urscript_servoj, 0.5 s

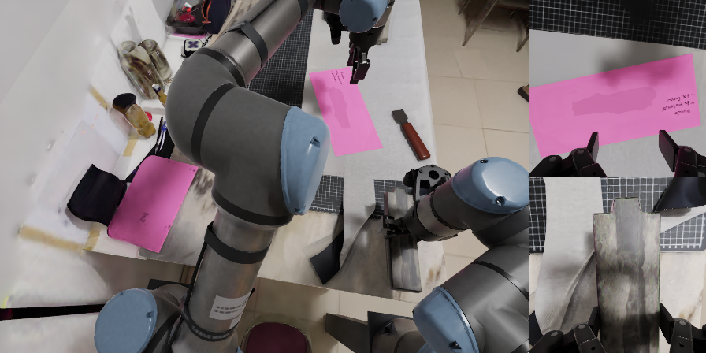R joints -51 -54 -148 -69 90 39, 249 -250 94, -1 0 -100, 0 -100 0, 66. L joints -111 -138 -48 -85 91 -117, 700 -127 136, -1 2 -100, 99 10 -1, 69. Camera 77 6 742, 40 11 -91, 14 -99 -6
servoj([-0.8965, -0.9364, -2.5763, -1.2012, 1.5759, 0.6730]) # right
rq_move(64) # right
servoj([-1.9414, -2.4055, -0.8429, -1.4806, 1.5871, -2.0481]) # left
rq_move(54) # left

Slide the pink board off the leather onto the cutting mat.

rq_move(182) # right
servoj([-2.0709, -2.5775, -0.7115, -1.4869, 1.6252, -2.3543]) # left
rq_move(52) # left
